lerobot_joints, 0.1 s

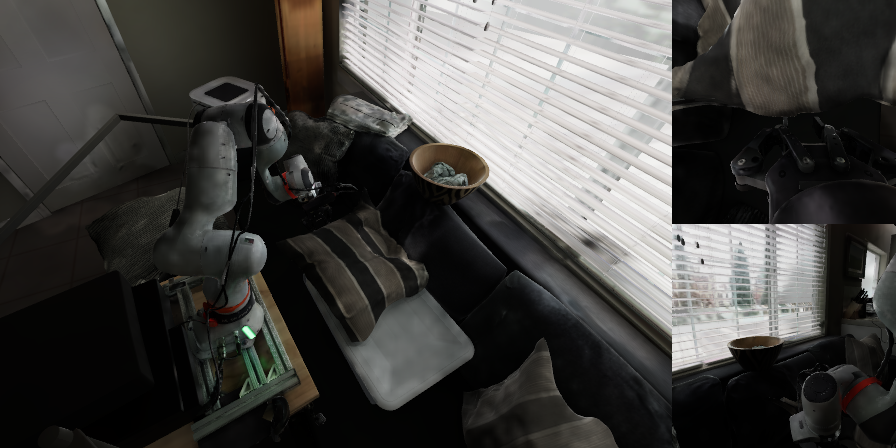R joints 60 44 -17 -118 -22 147 -26, 426 290 234, 14 -42 -90, -99 -5 -13, 48. Camera 38 -546 1257, 33 60 -73, 88 -48 0
{"j1.pos": 59.8, "j2.pos": 44.4, "j3.pos": -17.5, "j4.pos": -118.1, "j5.pos": -22.4, "j6.pos": 147.4, "j7.pos": -25.6, "grip.pos": 55}

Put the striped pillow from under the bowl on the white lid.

{"j1.pos": 56.5, "j2.pos": 40.2, "j3.pos": -18.5, "j4.pos": -125.5, "j5.pos": -24.2, "j6.pos": 155.8, "j7.pos": -28.2, "grip.pos": 55}
